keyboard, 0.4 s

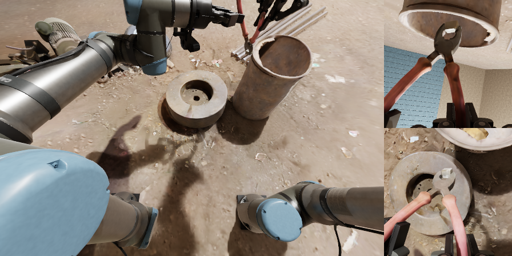R 185 219 421, -18 98 11, 56 20 -80, 16. L 138 239 491, 91 27 31, -37 19 91, 14. Camera 747, -2 90 43, 100 2 0

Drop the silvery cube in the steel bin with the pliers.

R> d23 r2 w4 i1 q2 l1 L> d20 r1 w2 q3 l1 x14
